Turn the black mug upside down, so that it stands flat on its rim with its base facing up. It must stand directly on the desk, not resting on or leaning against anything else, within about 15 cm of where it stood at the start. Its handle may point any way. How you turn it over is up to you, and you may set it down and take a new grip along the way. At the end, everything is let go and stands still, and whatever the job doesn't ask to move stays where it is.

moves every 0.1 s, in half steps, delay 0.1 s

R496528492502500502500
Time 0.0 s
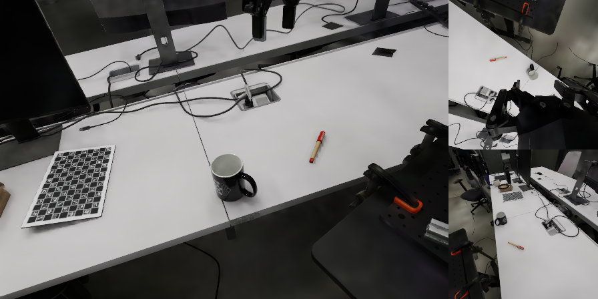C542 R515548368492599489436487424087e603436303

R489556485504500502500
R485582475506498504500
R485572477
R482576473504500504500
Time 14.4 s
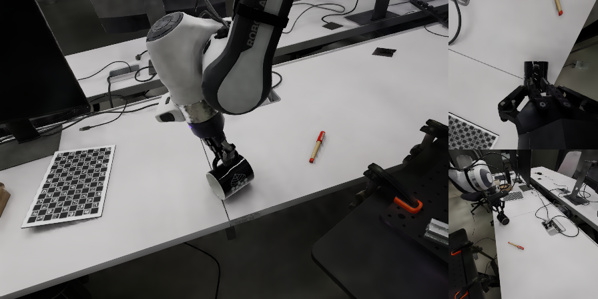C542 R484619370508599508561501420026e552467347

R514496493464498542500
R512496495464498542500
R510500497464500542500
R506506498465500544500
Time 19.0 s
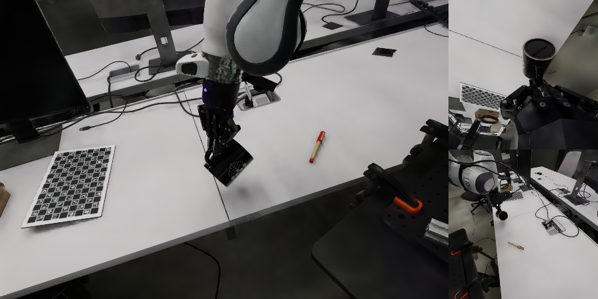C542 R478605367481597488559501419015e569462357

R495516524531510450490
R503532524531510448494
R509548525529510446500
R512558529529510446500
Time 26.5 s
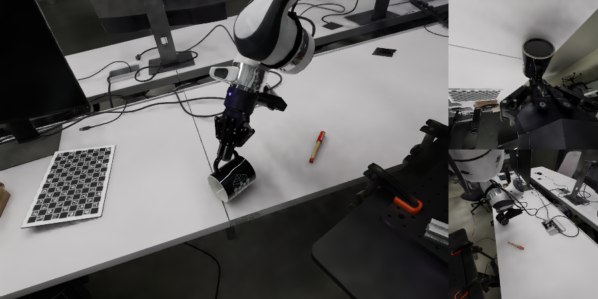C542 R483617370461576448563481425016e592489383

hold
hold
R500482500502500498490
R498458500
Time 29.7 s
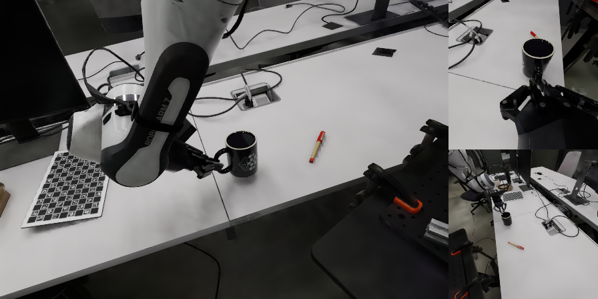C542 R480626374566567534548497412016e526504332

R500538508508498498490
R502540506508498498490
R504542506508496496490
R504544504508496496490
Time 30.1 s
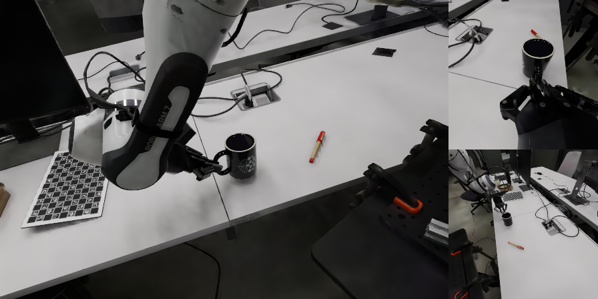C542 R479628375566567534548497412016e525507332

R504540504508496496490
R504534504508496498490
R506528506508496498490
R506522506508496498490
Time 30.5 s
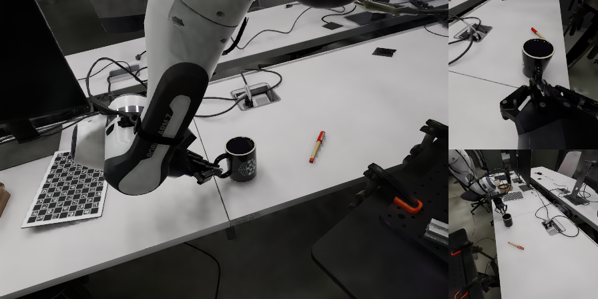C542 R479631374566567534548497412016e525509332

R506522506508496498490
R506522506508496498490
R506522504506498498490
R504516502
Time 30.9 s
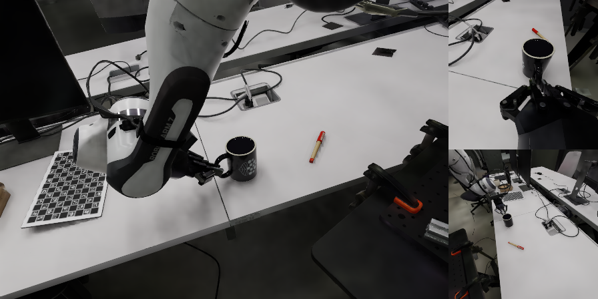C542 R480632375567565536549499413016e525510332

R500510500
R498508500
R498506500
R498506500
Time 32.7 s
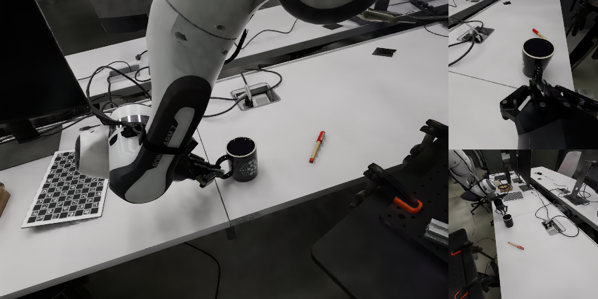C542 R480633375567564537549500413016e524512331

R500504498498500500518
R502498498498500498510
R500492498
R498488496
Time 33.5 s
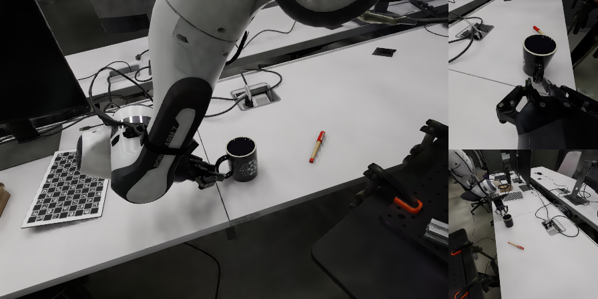C542 R479635375566566537549499413035e524513332

R506492498
R487464489502500498540
R471438480502500500540
R456396474502500500540
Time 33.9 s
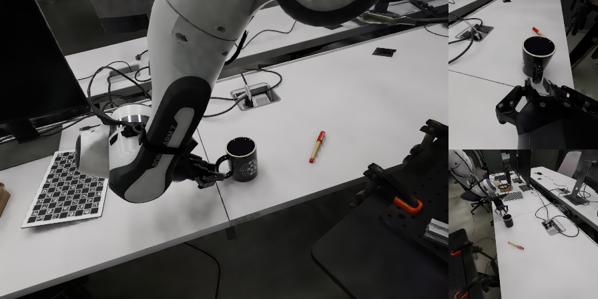C542 R479633375567565536549499413042e524512331

R450364473502500500540
R465394480502500500530
R481436489502498500521
R500478496500498500512
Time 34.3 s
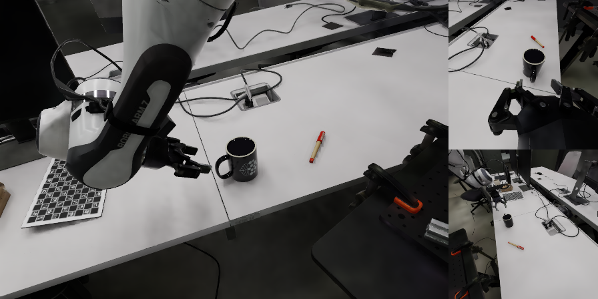C542 R471614371566565536549499413085e524506329

R510504501
R512510501
R510508503
R506506504
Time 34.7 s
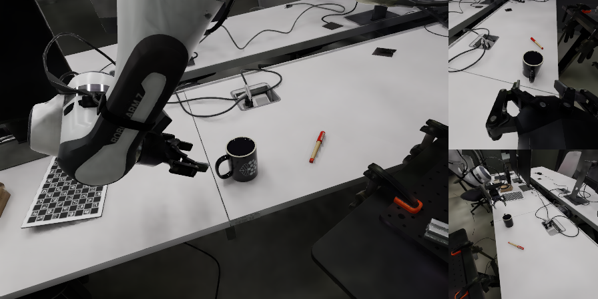C542 R472615370567565536549498413087e524504328

R502504506
R498502506
R496500504
R494500502
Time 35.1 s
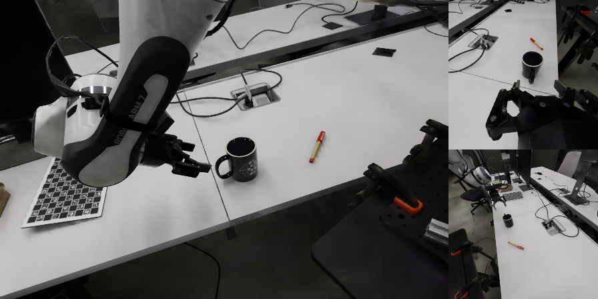C542 R473615371567564536549498413087e524504328

R496500502
hold
hold
hold
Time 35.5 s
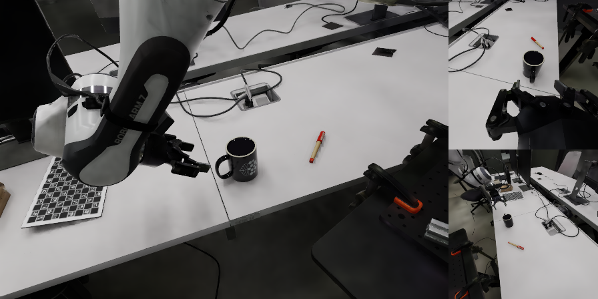C542 R472615371567565537549499413087e524504328

hold
hold
hold
hold
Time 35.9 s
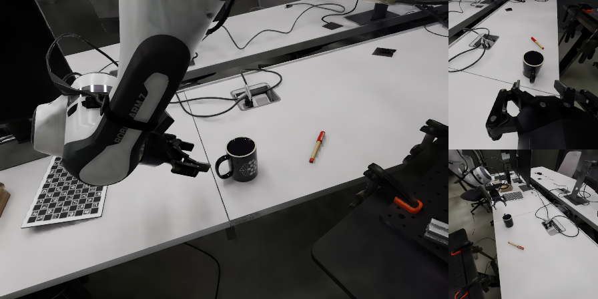C542 R472615371566565537549499413087e524504328

hold
hold
hold
hold
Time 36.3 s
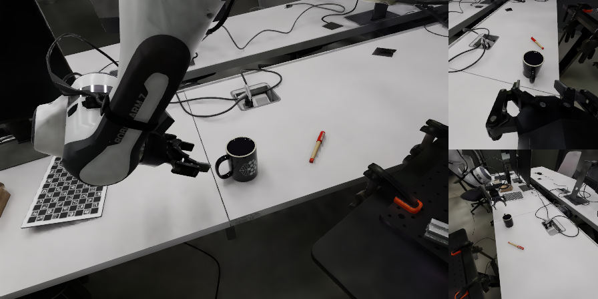C542 R472615371567565537549499413087e524504328

hold
hold
hold
hold
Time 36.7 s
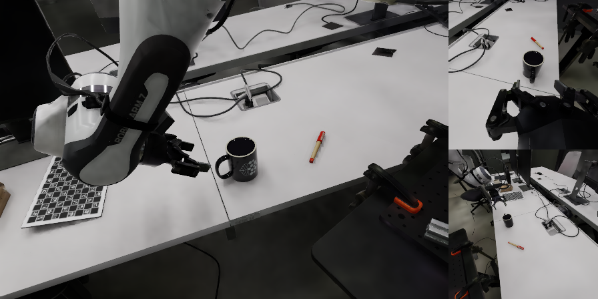C542 R472615371567565537549499413087e524504328

hold
hold
hold
hold
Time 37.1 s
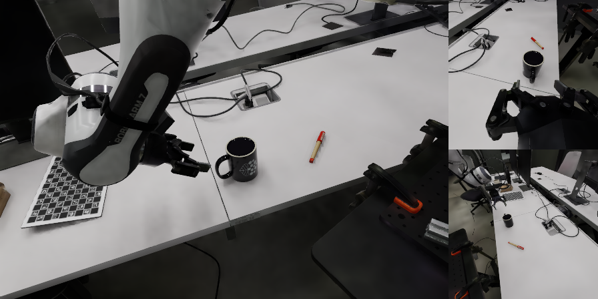C542 R472615371567565537549499413087e524504328

done
